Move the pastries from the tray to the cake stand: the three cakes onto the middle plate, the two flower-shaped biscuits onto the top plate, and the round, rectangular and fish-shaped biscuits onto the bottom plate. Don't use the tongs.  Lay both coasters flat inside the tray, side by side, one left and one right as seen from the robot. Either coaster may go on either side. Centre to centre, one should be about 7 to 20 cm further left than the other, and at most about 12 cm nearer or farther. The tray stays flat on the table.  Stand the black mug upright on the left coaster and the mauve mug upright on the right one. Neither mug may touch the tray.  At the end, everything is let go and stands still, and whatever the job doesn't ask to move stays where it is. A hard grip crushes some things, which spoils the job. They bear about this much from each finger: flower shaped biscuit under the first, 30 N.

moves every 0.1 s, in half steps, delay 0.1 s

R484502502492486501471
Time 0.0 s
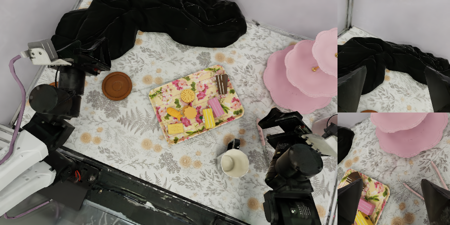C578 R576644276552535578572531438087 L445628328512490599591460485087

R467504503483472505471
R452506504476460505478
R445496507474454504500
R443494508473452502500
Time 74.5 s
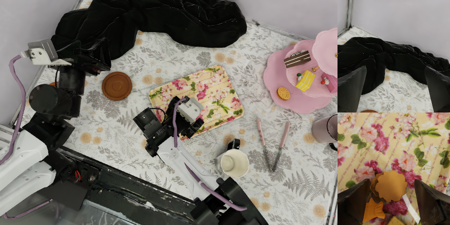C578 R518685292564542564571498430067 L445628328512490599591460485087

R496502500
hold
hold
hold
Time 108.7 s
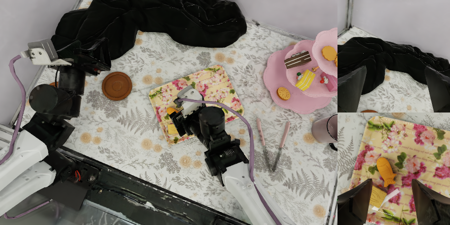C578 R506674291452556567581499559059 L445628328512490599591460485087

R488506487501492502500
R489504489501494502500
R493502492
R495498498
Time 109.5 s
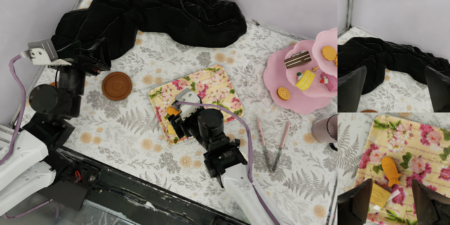C578 R504675289449555566579500561059 L445628328512490599591460485087

hold
R492520507
R484538515500504500500
R481544518
R483548517
R488534520501508502500
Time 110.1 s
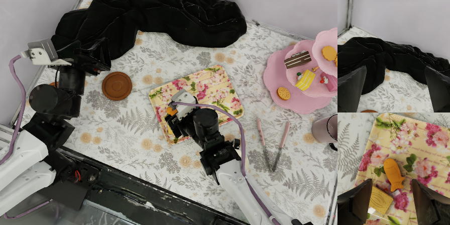C578 R501680290448556564578500563059 L445628328512490599591460485087

R492522523503508503500
R494520522503508503500
R496512517503508501500
R497510514503508501500
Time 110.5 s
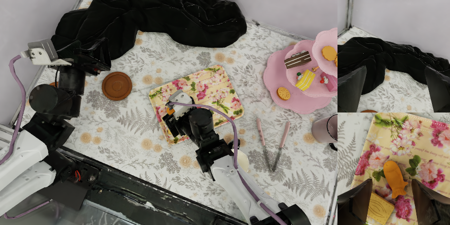C578 R500685291448556565578500562059 L445628328512490599591460485087

R497510514501508502500
R499514513501506502500
R501522513498506501500
R499520513500506500500
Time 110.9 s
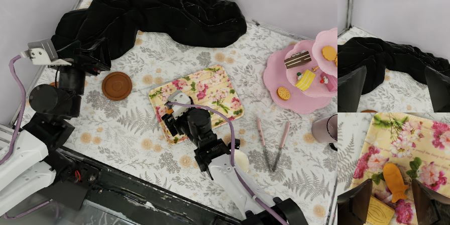C578 R499687292449555566579500562059 L445628328512490599591460485087

R500512511501506502500
R500504511501506502500
R500498511501506502500
R501500508501506502500
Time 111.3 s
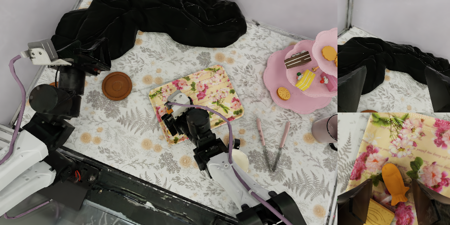C578 R499689293449555566579499562059 L445628328512490599591460485087

R501500508498506501500
R501500508498506501500
R500502506
R500500506
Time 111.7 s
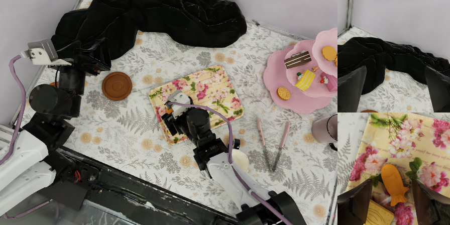C578 R499689293450555566579500561059 L445628328512490599591460485087

R500498504
R498494505
R500496504
hold
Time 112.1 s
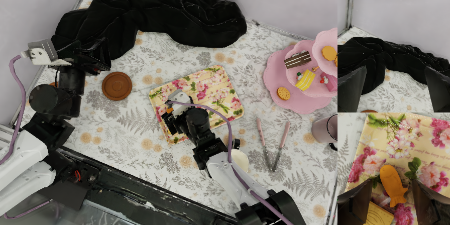C578 R499689294450555567580500560059 L445628328512490599591460485087

hold
R501504497
hold
hold
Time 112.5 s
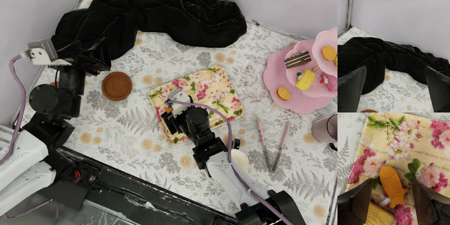C578 R499689294450555567580500559059 L445628328512490599591460485087

hold
hold
R500500500502500499460
R500500500502500499460
R500500500502500499460
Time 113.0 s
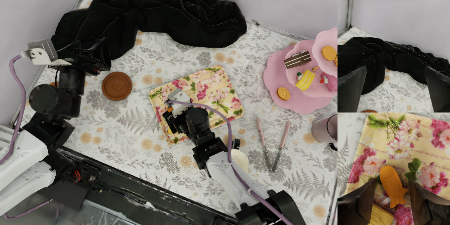C578 R499689294451556567580500559039 L445628328512490599591460485087

R499500498500500500473
R499500498500500500474
R499500498500500500474
R499454498
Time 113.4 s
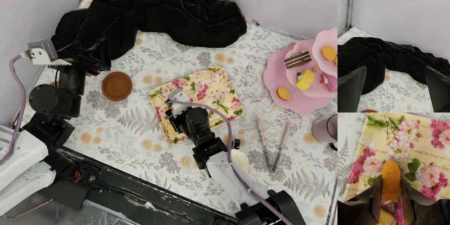C578 R499689294451556567580500559028 L445628328512490599591460485087

R499410498
R501412497
R499418503
R500450500
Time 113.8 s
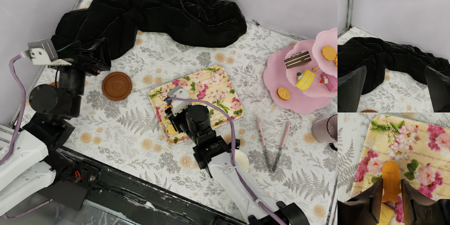C578 R499682294451556566580500560028 L445628328512490599591460485087

R502486495
R502490495
R501486497
R500482500
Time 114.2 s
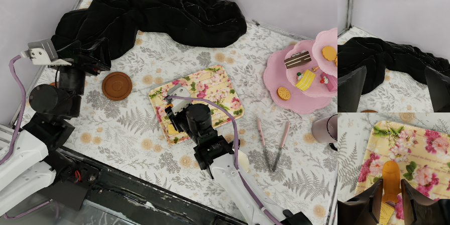C578 R499680293451557566580500560028 L445628328512490599591460485087

R499480503
R500480504505500502490
R498484505
R498492505
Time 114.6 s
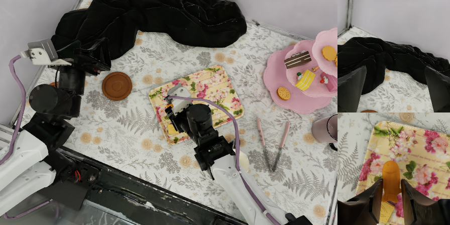C578 R499679293451557566580500559028 L445628328512490599591460485087

R499498503
R499498503
R499498503
R499498503
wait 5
R521484509503516501490
R542470513503532501490
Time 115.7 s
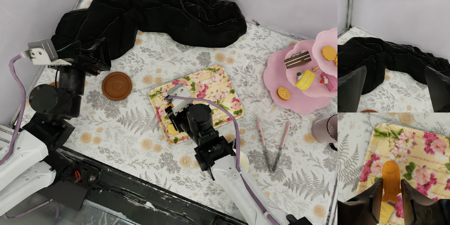C578 R499678293451556567581500559028 L445628328512490599591460485087

R561456519503548501490
R574448518501558502490
R581456515498562501490
R587464513496564500490
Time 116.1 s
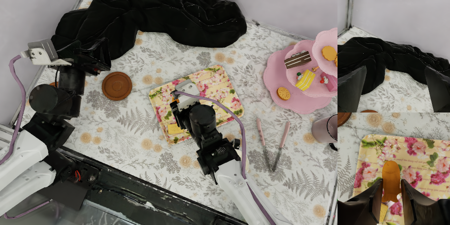C578 R505670296463552577590499544028 L445628328512490599591460485087

R591470513494566500490
R595472512494566500490
R600470512496568500490
R601470511495568498490
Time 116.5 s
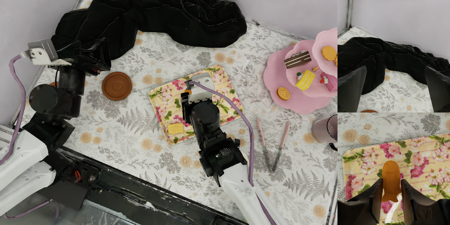C578 R514662300484550585598500518028 L445628328512490599591460485087

R603474509495568498490
R602478507495570498490
R603492504494570496490
R602504502492570497490
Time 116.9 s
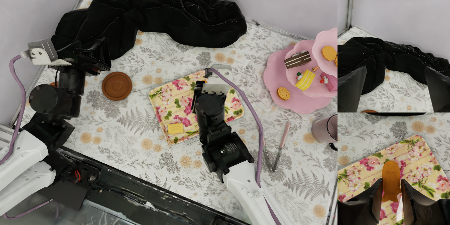C578 R525654303508548587599501490028 L445628328512490599591460485087

R602524502490570496490
R604546501487570494490
R603564498486570493490
R602572496486570493490
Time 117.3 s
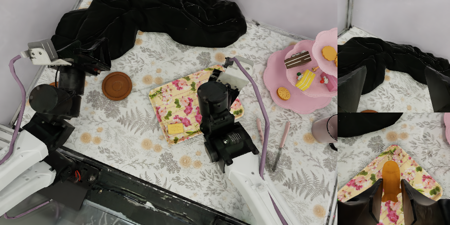C578 R536651306532546583592504462028 L445628328512490599591460485087

R599572495488568492490
R600570497490570491490
R601570494490570491490
R600570490490570491490
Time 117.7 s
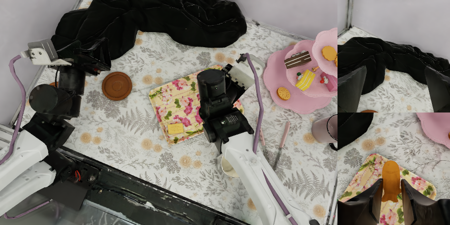C578 R546657309554547570578504437028 L445628328512490599591460485087

R600570486487570490490
R600570481487568490490
R601568479485566489490
R603570472484564487490
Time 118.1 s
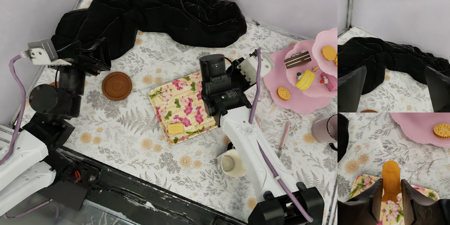C578 R556663313571547552556507417028 L445628328512490599591460485087

R604566469481556486490
R605562467481548486490
R610556467480536487490
R612548473480526487490
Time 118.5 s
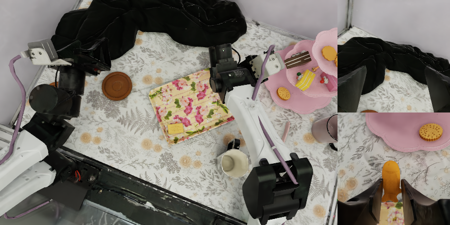C578 R568669316581548534534507406028 L445628328512490599591460485087

R608544478480518487490
R597540485482510488490
R575540489482506488490
R562544488480502488490
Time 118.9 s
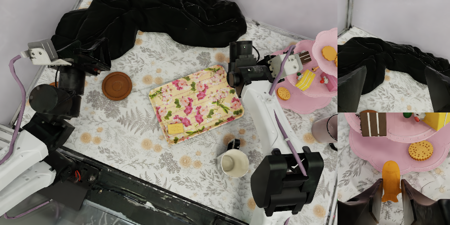C578 R582671316584547526526507404028 L445628328512490599591460485087

R549554483477502492490
R545562478475502493490
R541566473474502493490
R536568471474502495490
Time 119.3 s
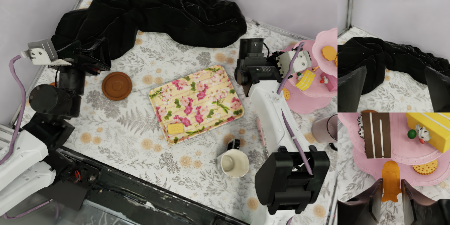C578 R588671319585545527526509404028 L445628328512490599591460485087

R531568470474502495490
R527570470475502497490
R527574470475502497490
R526574468475502497490
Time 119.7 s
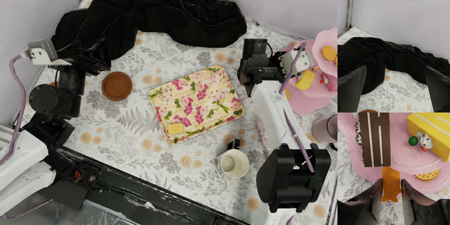C578 R590672319586544527526508404028 L445628328512490599591460485087

R523568467475502497490
R519564467475502497490
R514560466476502499490
R514558464476502499490
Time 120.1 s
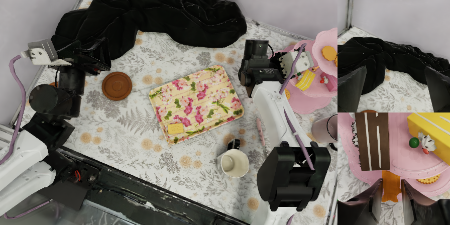C578 R592674320586543527526508404028 L445628328512490599591460485087

R514560464476502499490
R514560464476502499490
R513554467478502498490
R509536475482502499490
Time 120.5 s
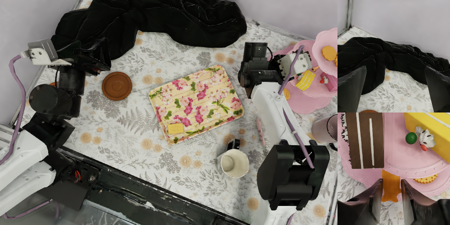C578 R592678318586545525526503404028 L445628328512490599591460485087

R505512485491502499490
R501494493
R499490498
R500488500
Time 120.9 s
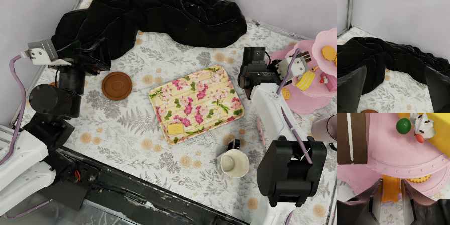C578 R593683315586546522526497403028 L445628328512490599591460485087

R500490500
R500490500
R500490500
R501490502
R499490503
R500490504
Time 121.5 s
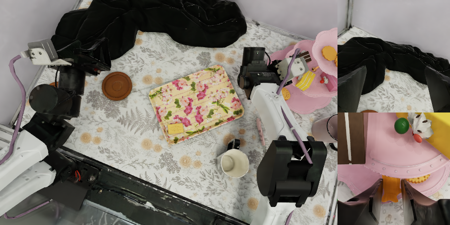C578 R593683315586546521525496403028 L445628328512490599591460485087

R500490504
R500490506
R499490507
R499490507
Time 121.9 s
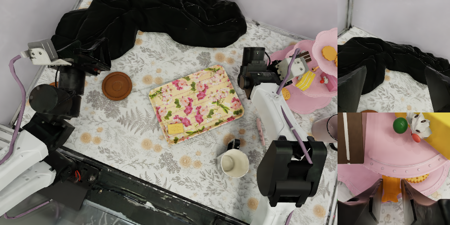C578 R593683314586546520525495403028 L445628328512490599591460485087

R499488507504500500519
R500486506504500499519
R475476497502500499518
R451468490
R431458483500498500500
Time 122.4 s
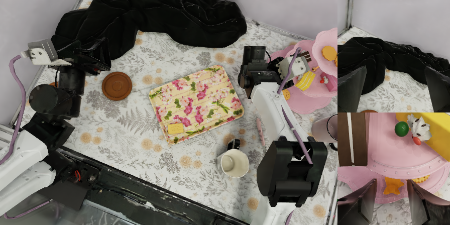C578 R593682315586546520525497403045 L445628328512490599591460485087

R418446479502494499500
R422442477503486497500
R434444475503480497500
R451460468499470496500
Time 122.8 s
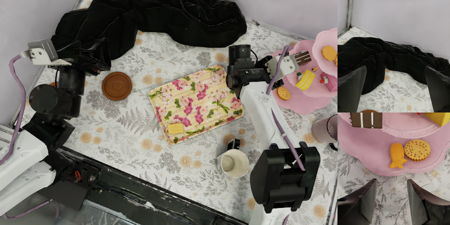C578 R581675313585547525530498405045 L445628328512490599591460485087

R457474474497460497500
R457482483497448499500
R451484496499440503500
R444482505501436504500
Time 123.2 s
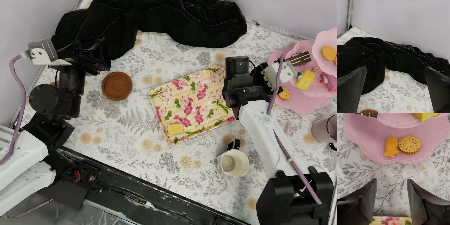C578 R576670307580546537544496410045 L445628328512490599591460485087

R440480511503432503500
R438482512503430503500
R436484508501428502500
R436484506501428502500
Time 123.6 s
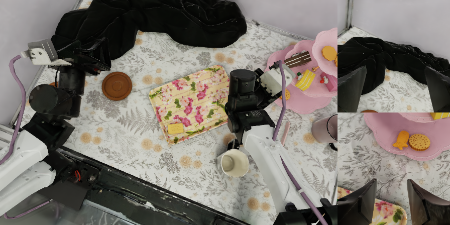C578 R570667305567548557566497425045 L445628328512490599591460485087

R433482505501428502500
R434484503501428502500
R435486500501428502500
R435488498501426502500
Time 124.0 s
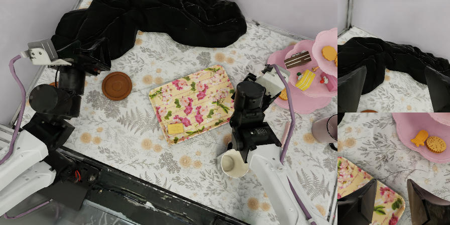C578 R563664303547549573585497448045 L445628328512490599591460485087

R435490494501426502500
R439490492501428502500
R438488490502428499500
R435490489502426499500
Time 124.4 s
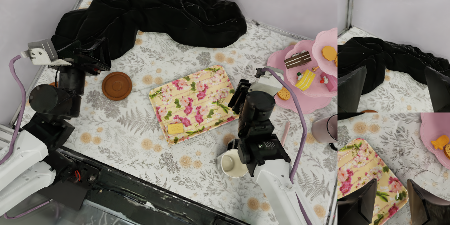C578 R556661302523551583597499474045 L445628328512490599591460485087

R435490487502426499500
R433492484500426500500
R434496479498426501500
R432500475498424501500
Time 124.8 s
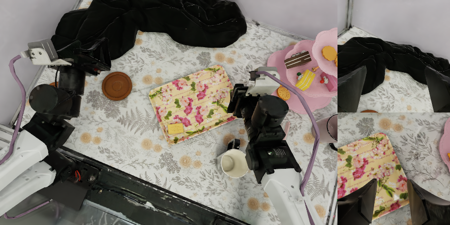C578 R549657301499550586600499502045 L445628328512490599591460485087

R431496474498424501500
R431490474500424500500
R430482476503424501500
R431472478505424502500
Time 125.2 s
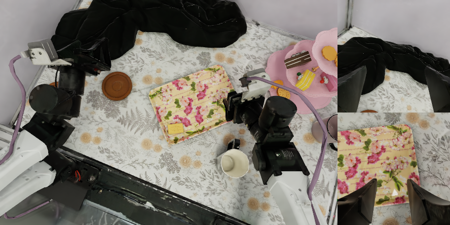C578 R543658297474554580595500531045 L445628328512490599591460485087

R433472477505424502500
R431484474503424503500
R432498471501424502500
R434518468499424503500
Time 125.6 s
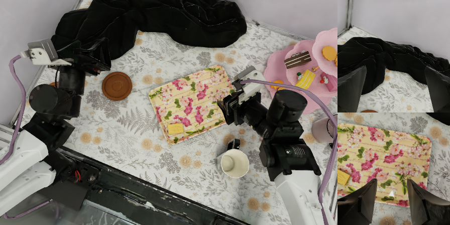C578 R535652295452552570582498557045 L445628328512490599591460485087

R435532468495424504500
R436540465495426504500
R436542465496426506500
R436546463499426507500
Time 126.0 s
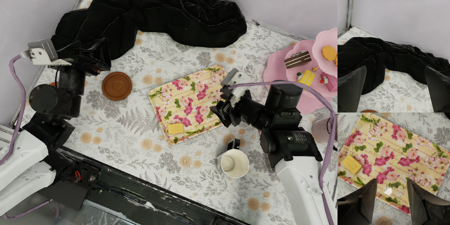C578 R529654292435555553562499578045 L445628328512490599591460485087

R432552460499424509500
R434556458497424510500
R428556455497424510500
R428554454498424512500
